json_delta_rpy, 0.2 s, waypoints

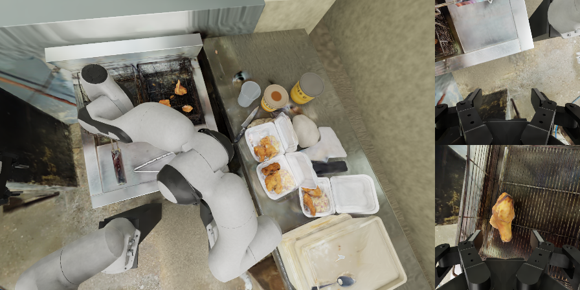R 570 307 110, 10 30 -95, 39 -89 -24, 67. L 236 428 326, 0 -1 -100, -100 4 0, 66. Camera 186 -65 965, 22 -16 -96, -5 -99 15

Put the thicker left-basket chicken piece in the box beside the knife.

{"right": {"position": {"x": 6.6, "y": 5.4, "z": -2.0}, "rotation": {"roll": 0.2, "pitch": -0.2, "yaw": -0.3}}, "left": {"position": {"x": 0.8, "y": 0.9, "z": -0.7}, "rotation": {"roll": 0.2, "pitch": 0.2, "yaw": 0.3}, "grip": 0.77}}
